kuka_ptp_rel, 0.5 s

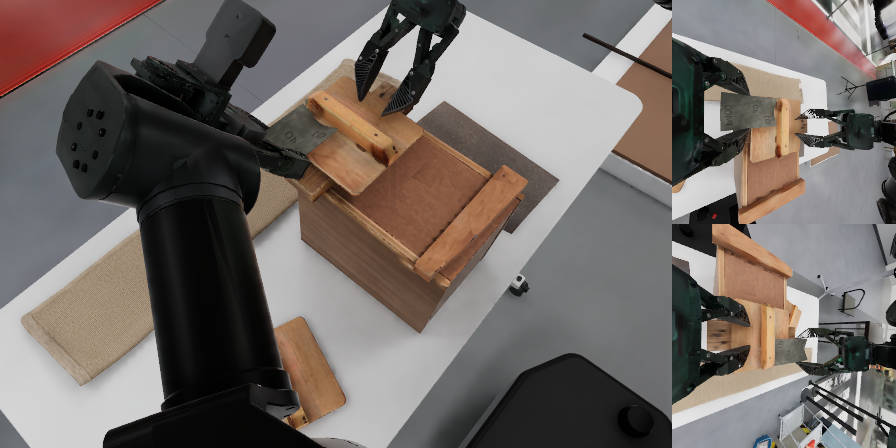R joints -64 -31 51 -87 -12 40 73, 549 -27 250, 3 67 -74, 100 1 5, 38. L joints -80 39 -71 -73 27 26 -70, 586 111 251, 5 -64 -77, -100 -2 -5, 64. Camera 234 389 780, 36 -38 -85, -73 -68 0

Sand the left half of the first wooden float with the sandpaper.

R: PTP_REL {A1 0.24, A2 0.25, A3 0.08, A4 0.37, A5 0.18, A6 -0.35, A7 -0.21}
R: GRIP(37.8)
L: PTP_REL {A1 0.19, A2 -0.17, A3 -0.15, A4 -0.01, A5 -0.06, A6 -0.07, A7 0.23}
L: GRIP(53.0)
